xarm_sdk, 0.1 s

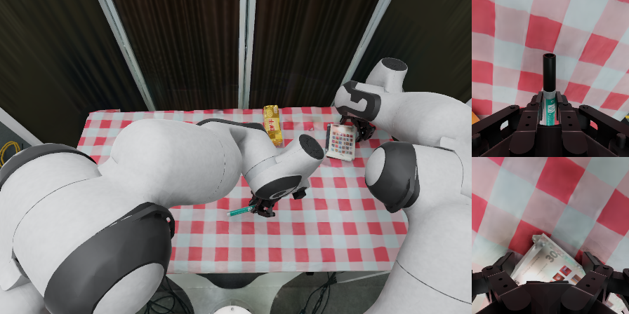R 703 -439 11, -1 1 -100, -88 -48 0, 85. L 381 -63 61, -10 33 -94, -96 -28 0, 15. Camera 106 -9 867, 49 1 -87, 2 -100 0
right.set_servo_cartesian([703.1, -439.4, 10.9, 179.8, 0.6, -61.4])
right.set_gripper_position(846)
left.set_servo_cartesian([380.9, -63.0, 61.1, 179.9, 19.8, -73.6])
left.set_gripper_position(148)

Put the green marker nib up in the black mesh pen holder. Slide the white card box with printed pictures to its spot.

right.set_gripper_position(847)
left.set_servo_cartesian([380.9, -61.8, 62.2, 179.8, 19.6, -73.6])
left.set_gripper_position(0)
